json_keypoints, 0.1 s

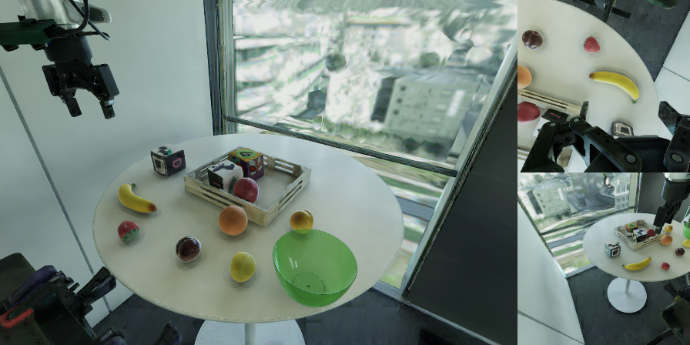R 402 178 274, 4 -5 -100, -32 95 -6, 88. Camera 160 -414 449, 72 48 -50, 57 -82 2
{"arm": {"points": [397.3, 184.1, 393.7, 418.7, 126.7, 277.2, 384.6, 229.0, 270.6]}}

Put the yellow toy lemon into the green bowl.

{"arm": {"points": [400.5, 147.0, 381.0, 428.8, 93.5, 264.1, 381.3, 190.3, 258.2]}}
